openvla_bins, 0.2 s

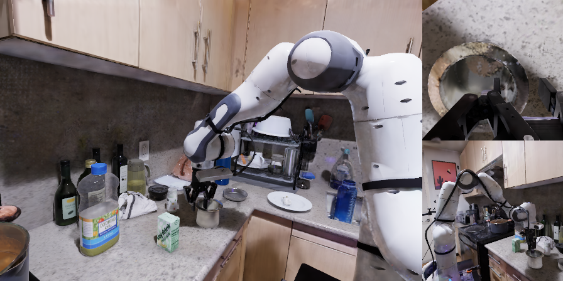R -47 265 813, -7 98 17, -87 3 -50, 50. Camera 470, 7 -99 -16

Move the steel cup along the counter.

129 131 128 129 128 127 27
